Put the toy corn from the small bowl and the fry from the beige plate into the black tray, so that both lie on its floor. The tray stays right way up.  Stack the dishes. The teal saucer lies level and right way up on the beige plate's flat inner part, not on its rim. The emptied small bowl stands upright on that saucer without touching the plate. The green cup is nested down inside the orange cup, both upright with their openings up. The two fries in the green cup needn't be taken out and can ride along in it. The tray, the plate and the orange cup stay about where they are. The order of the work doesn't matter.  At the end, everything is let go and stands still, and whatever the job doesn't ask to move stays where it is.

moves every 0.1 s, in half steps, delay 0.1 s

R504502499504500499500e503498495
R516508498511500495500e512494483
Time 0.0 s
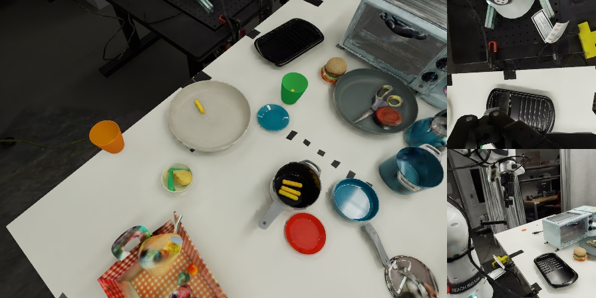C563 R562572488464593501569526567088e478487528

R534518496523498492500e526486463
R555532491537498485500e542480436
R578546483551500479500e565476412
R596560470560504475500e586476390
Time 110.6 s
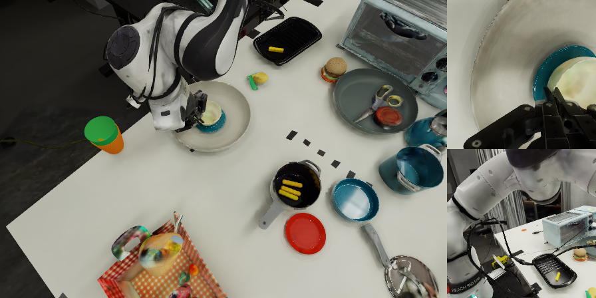C563 R484655349528594520563467570005e515539433

R507500511495494495496
R507500511495496495496
R507500511497496495496
R507500511497496497496
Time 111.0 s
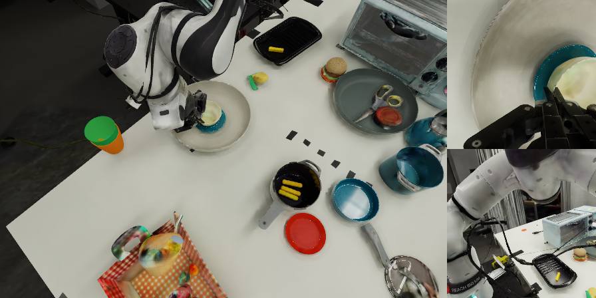C563 R485655349529594518562467571005e514539433

R505500511
R502500510
R502500510
R499500506
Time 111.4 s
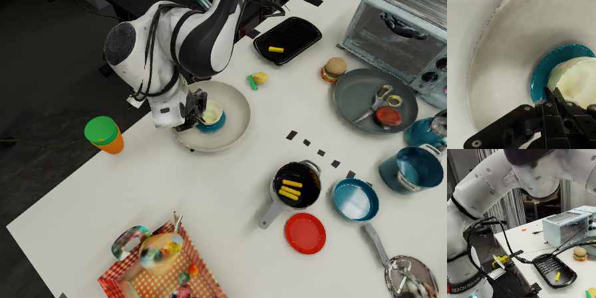C563 R485655350531594518560467572005e514538434

hold
hold
hold
hold
R498500500500500502526
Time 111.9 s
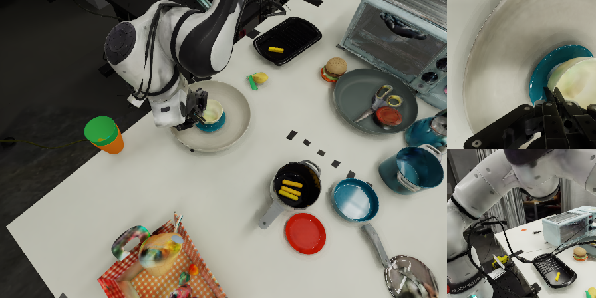C563 R486655350531593518560466572005e515537434

R498500500500500502526
R498500499500500502523
R495498495500500502514
R494494493500500500506
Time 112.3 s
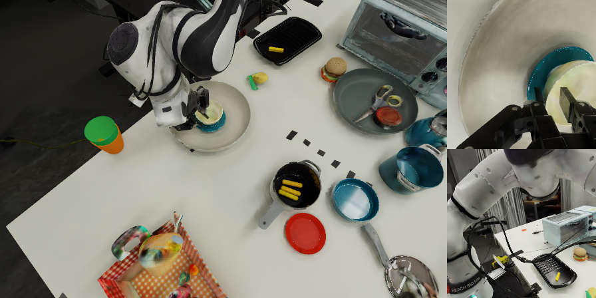C563 R486656351531593518560466572027e515537434

R494494493
R494496493
R499498494
R501498496
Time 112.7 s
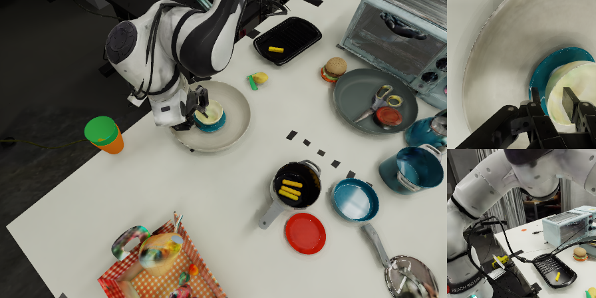C563 R485655351530594518561467572031e515537434

hold
hold
hold
R495486497
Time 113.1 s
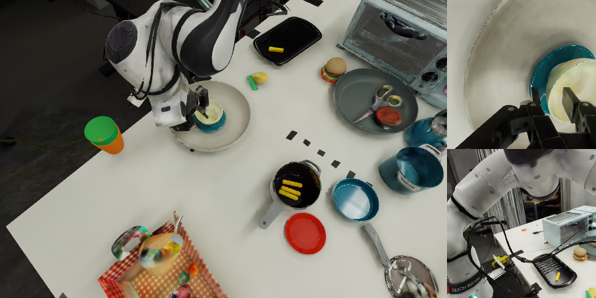C563 R485655350530594517560467573031e515537434

R492468494
R492450494
R495440497
R512428516500498502532
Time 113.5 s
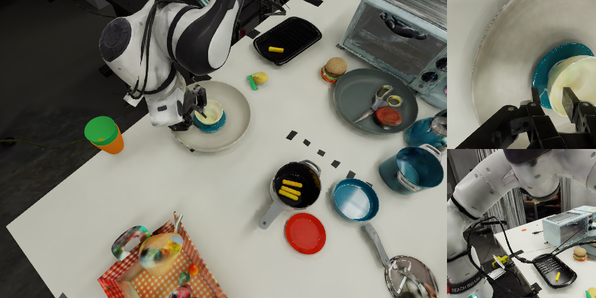C563 R484651348531594517560467573031e515536434

R531420534500496502532
R553436557497486505529
R573454579496480507520
R578476590492474508511
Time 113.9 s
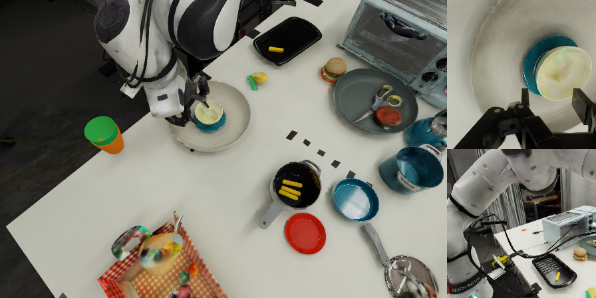C563 R487643350529594517557469576056e517531437

R575490597488470509500
R572496600486468510500
R566494599486468510500
R564490600485468508500
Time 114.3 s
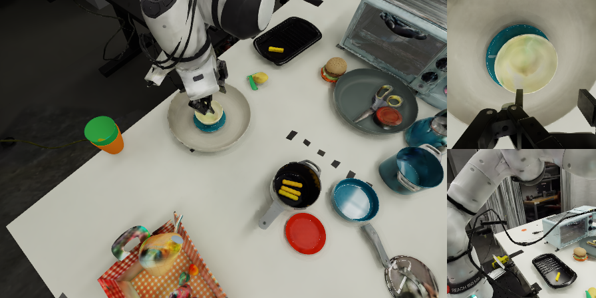C563 R498642359521596517547475584062e527523446

R564488602485466508500
R561488598485466508500
R564490600485466508500
R566492599485466508500
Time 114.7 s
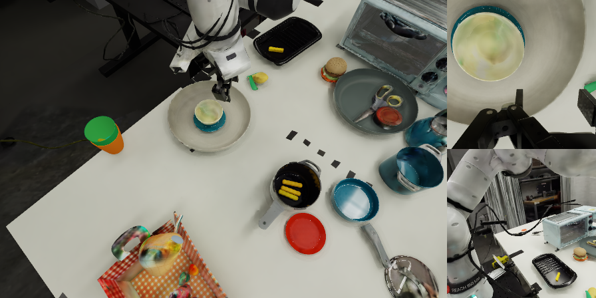C563 R508642369513598513534483592062e535516457

R563492598487466505500
R563494598487466505500
R561496598487466505500
R558498595487466505500
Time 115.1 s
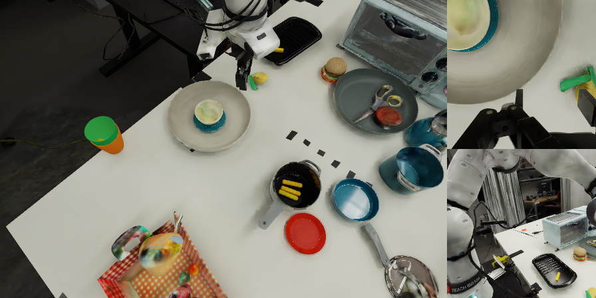C563 R519643379507599508519490598062e539510469

R553504592487468505500
R548508585489470505500
R537510575491474504500
R528508563493478504500
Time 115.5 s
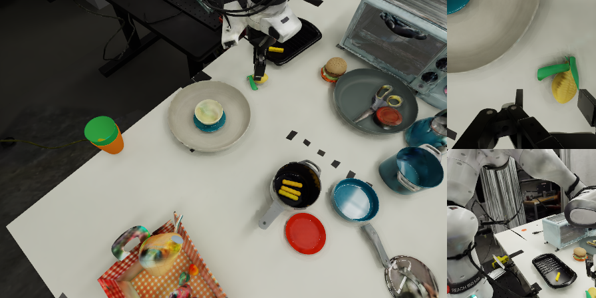C563 R529645389501600503504497600062e541506478

R519512551494484501500
R512514540496488499500
R508516533498490499500
R507514529497494497500
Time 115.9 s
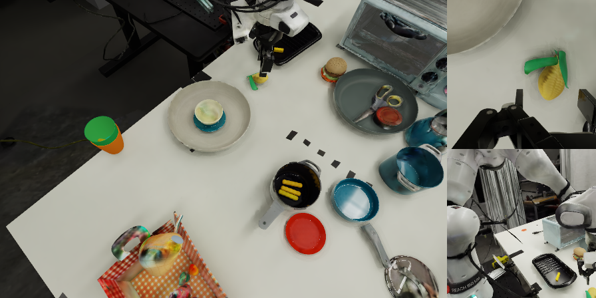C563 R531647393499600502498498600062e542505481

R506512525497496497500
R503514520497496495500
R500516516497498495500
R498518515497498495500
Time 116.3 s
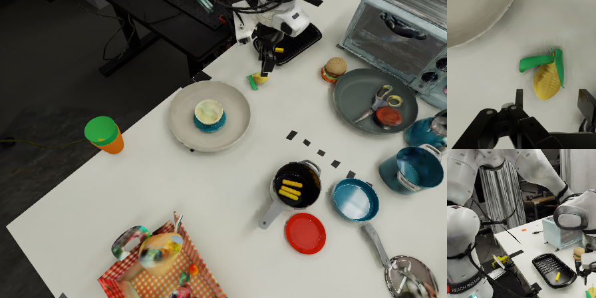C563 R532649395499600502496498600062e542505481

R497514513
R497510511
R497506511
R497504511
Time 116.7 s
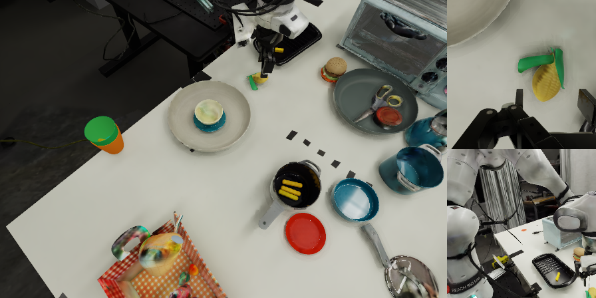C563 R532650395500600502496498600062e542505480

R497504511
R497504511
R497504511
R498500511
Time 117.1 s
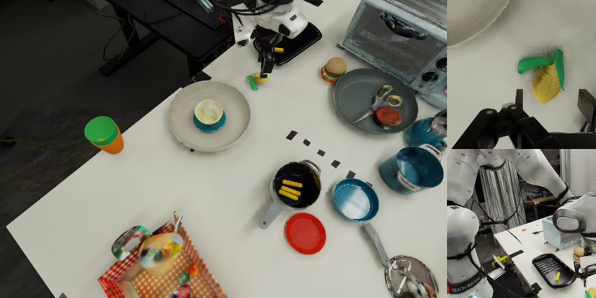C563 R532651396500600501496499600062e542506480

R501496506
R503494503
R504494501
R504494501
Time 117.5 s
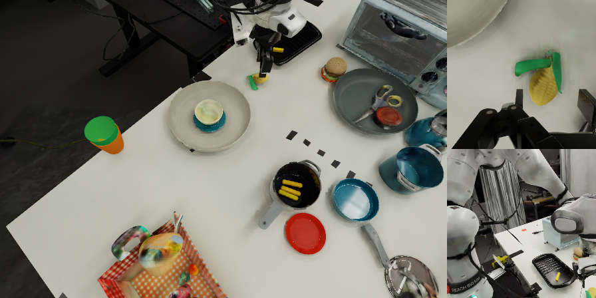C563 R532651397500600500495500600062e541505480

hold
hold
hold
hold
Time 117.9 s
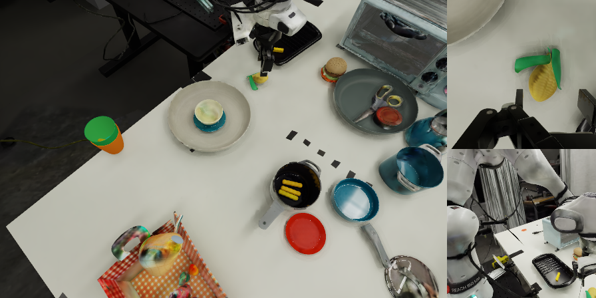C563 R532650397501600500496500600062e540504480

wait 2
R496516499
R496530499
R496542499
R493548496
R492544494
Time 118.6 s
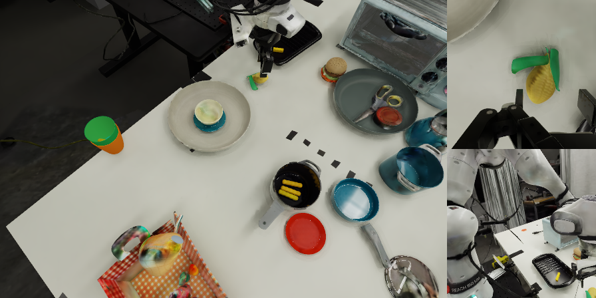C563 R532653398502600500495500600062e541505479

R495540489
R499536486
R501532485
R499530486
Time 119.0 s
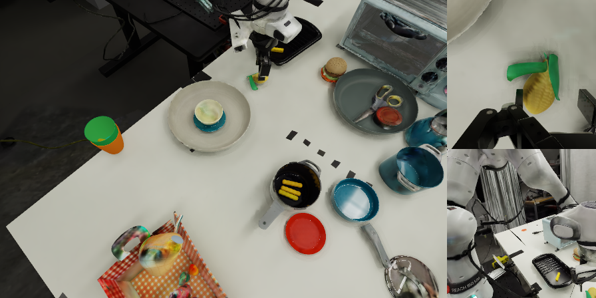C563 R532657399502600501495499600062e542507477

R499530486
R499528486
R499526486
R499522486
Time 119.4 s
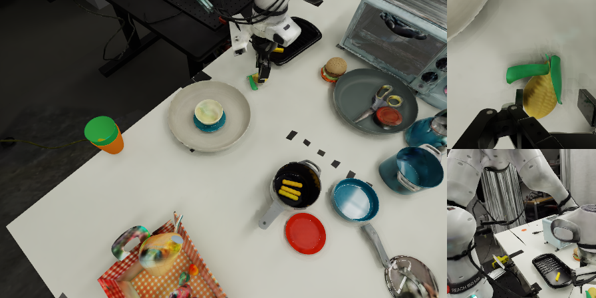C563 R532660398502600501495499600062e543509475

R497518486
R497516486
R499514488
R499512488
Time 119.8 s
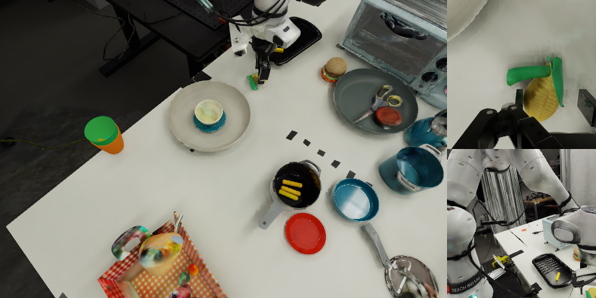C563 R532661398502600501495499600062e544510475

R499512488
R498512490
R498510492
R499506496
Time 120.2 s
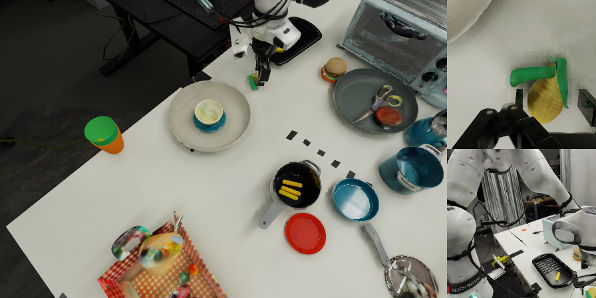C563 R532662397501600500495500600062e545511474

hold
hold
R502496501
R503496503
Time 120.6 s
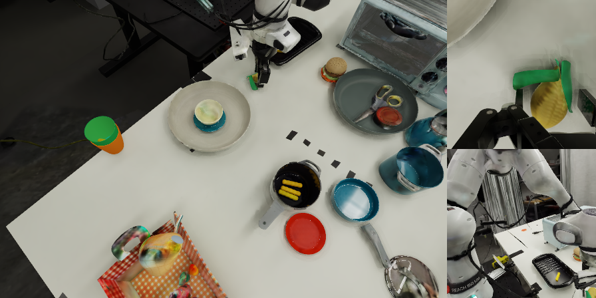C563 R531663396500600500495500600062e546513474

R501496504
R501496504
R501496504
R501496504
R501496504
R501496504
R501496504
R501496504
R501498504
R501498504
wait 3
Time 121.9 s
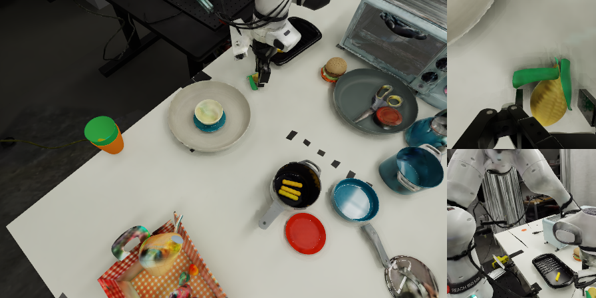C563 R532662397501600500495500600062e546512474

hold
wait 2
R500500500500500500460
R500500500500500500460
R500500500500500500460
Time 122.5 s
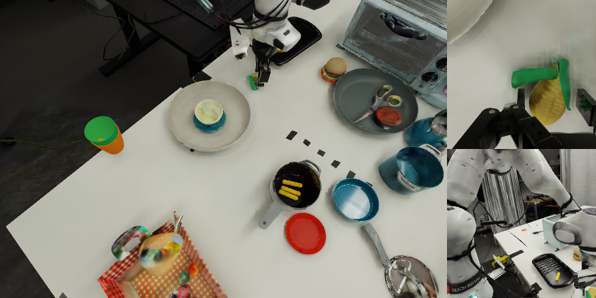C563 R532662397501600500496500600054e545512474

R500500500500500500460
R498502500500500502460
R498502500500500502460
R498502500500500502460
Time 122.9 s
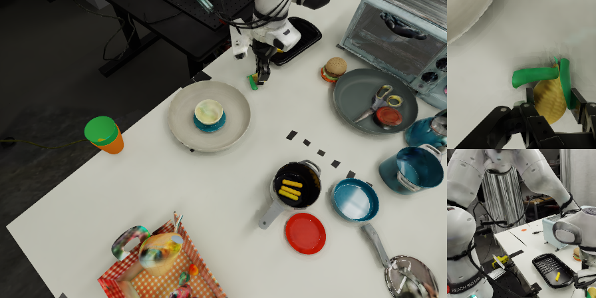C563 R532662397501600500496500600042e545512474

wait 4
R498484500
R498466500
R498426500
R503392503
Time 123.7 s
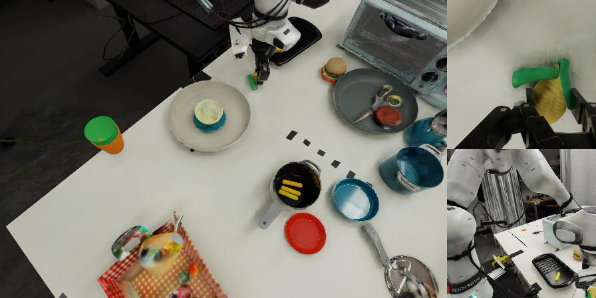C563 R531661396500600500495500600042e545511476

R526390531
R547402558
R562438586501502494490
R567468597
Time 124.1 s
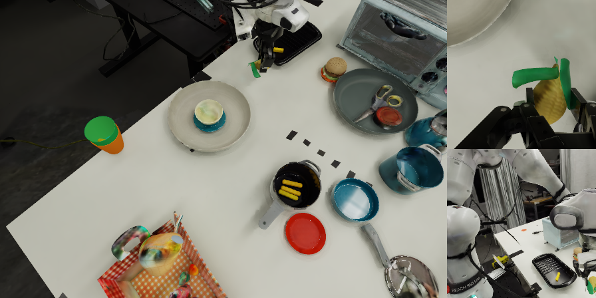C563 R533647398499600500495500600042e541503484

R565486595
R542492562
R540492554
R542490554494502499490
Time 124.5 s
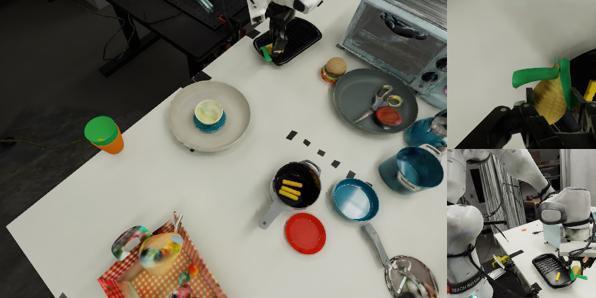C563 R542645412500600503494497600042e536497493

R550488562494502499490
R542488547494502499490
R545490551494502499490
R548492552493502498490
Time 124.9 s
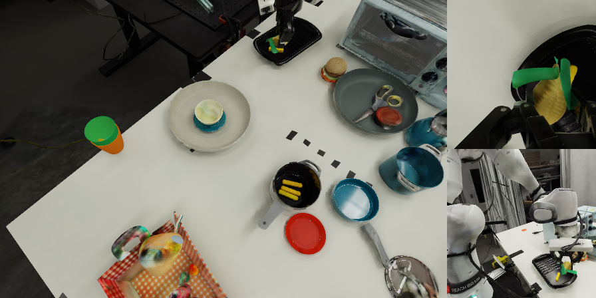C563 R548645421499600503495497600042e535495499

R554492561493502498490
R544492545493502498490
R547496548493502498490
R547500550493502498490
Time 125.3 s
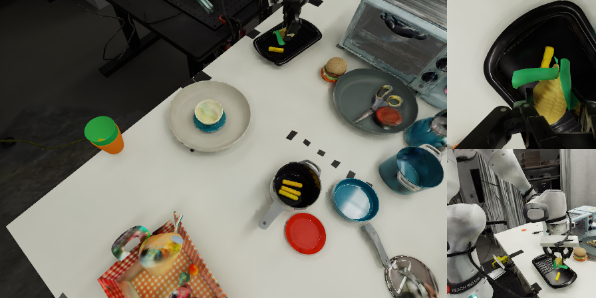C563 R555646431499600503495497600042e533494503

R555504557493502498490
R545502542493502498490
R548514544493502498490
R547522540493504496490
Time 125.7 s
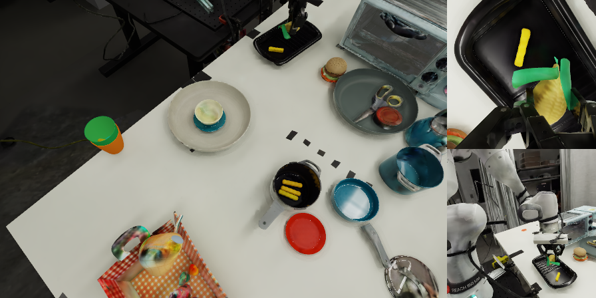C563 R560647440499600503494497600042e533493507

R544526535493504496490
R531534519493504498490
R519538502491504498490
R514538488492504500490
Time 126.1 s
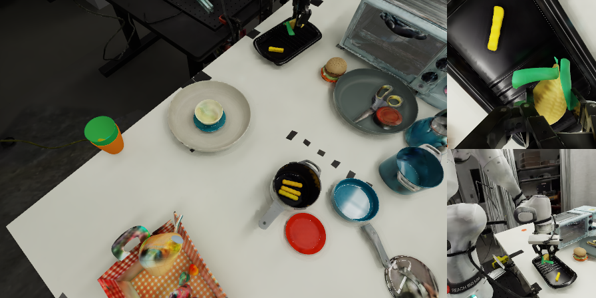C563 R566652449500600504495496600042e535495509

R511536479492502500490
R510532475492500500490
R510528473491498498490
R510520473491498498490
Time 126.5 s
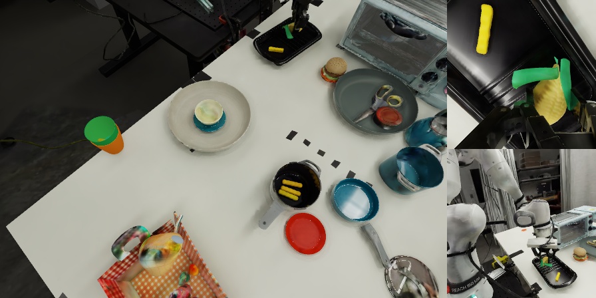C563 R566656449500600504497496600042e540498508

R510518475491498498490
R510518475491498498490
R511516477491498498490
R509516477492496500490
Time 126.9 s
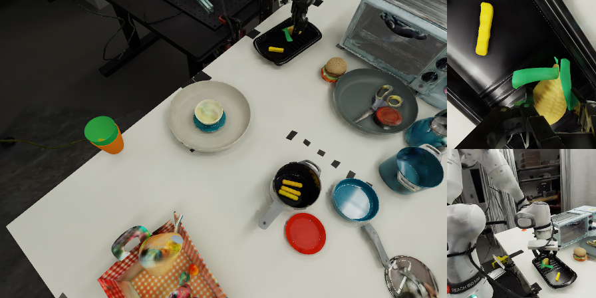C563 R566658449500600504497496600042e542500508

R509516477492496500490
R509512477492498500490
R509510477492498500490
R507506478491498498490
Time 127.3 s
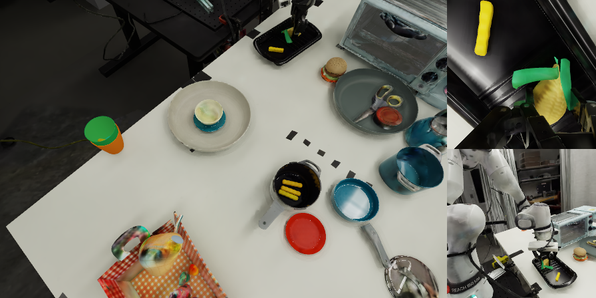C563 R566660449500600504496496600042e544501507

R507506480491498498490
R507504480491498498490
R507504480492498500490
R506504482494498499490
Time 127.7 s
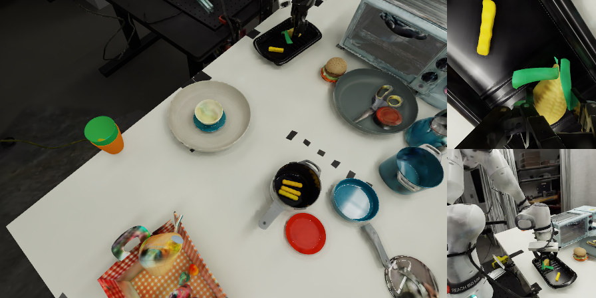C563 R567660448500600502496498600042e544501507

R505504488
R502502493
hold
hold
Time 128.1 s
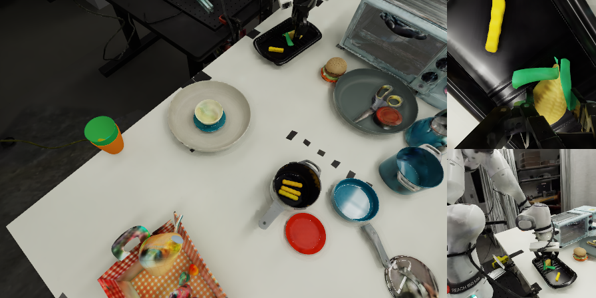C563 R567661446500600500495500600042e546502507

hold
hold
R500498502500500500514
R500498502500500500514
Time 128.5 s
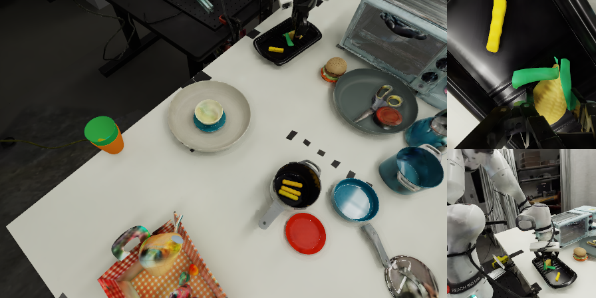C563 R567661446500600500495500600042e546503507

R500498502500500500514
R500498502500500500508
hold
hold
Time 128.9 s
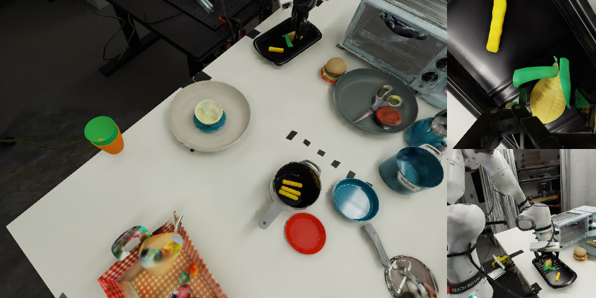C563 R567661446500600500495500600056e545502508

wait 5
R500476502
R500452502
R499412504502502500533
R495382514504504499533
R494382526509504496529
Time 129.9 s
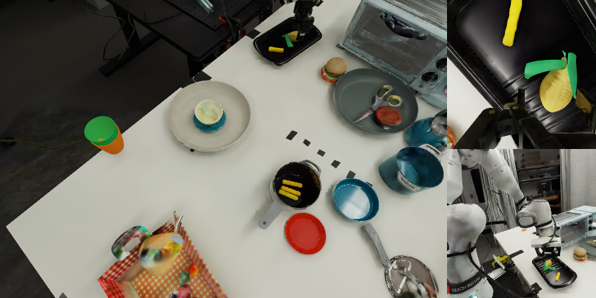C563 R568653442499600495493505600063e541499510

R491396539513506495521e353424503
R489436546516506496512
R487470540514506499500e432470492
R491490529509504502500
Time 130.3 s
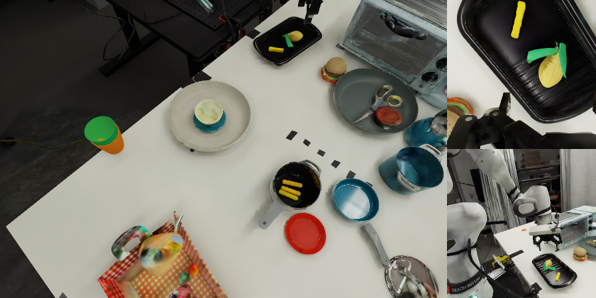C563 R568638444502600497494503600088e524489512

R492498516507504504500
R494500510505504505500
R495498505505504503500
R497498503
